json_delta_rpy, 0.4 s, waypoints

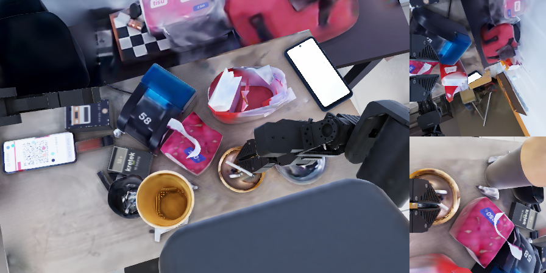R 242 -90 45, 9 52 -85, 98 -18 0, 7. L 403 156 201, 6 -87 -48, -39 -46 79, 20. Camera 126 32 862, 22 -7 -97, -28 -96 0

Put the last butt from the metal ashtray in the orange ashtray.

{"right": {"position": {"x": -2.0, "y": 0.0, "z": -12.8}, "rotation": {"roll": 0.0, "pitch": 0.2, "yaw": 0.0}, "grip": 0.18}, "left": {"position": {"x": 0.1, "y": 0.1, "z": 0.0}, "grip": 0.19}}
